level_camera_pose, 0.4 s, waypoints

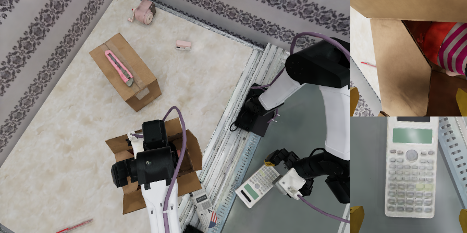R 343 691 -62, -33 90 -27, -64 -1 77, 92. L -135 594 -39, -53 84 -13, 80 55 26, 92. Camera 767, -2 98 21, 100 2 0
R586673234467590473436499577092 L466649240447584487580555526092

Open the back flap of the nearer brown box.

R586673234467591473436499577092 L463648240444582489578557527093
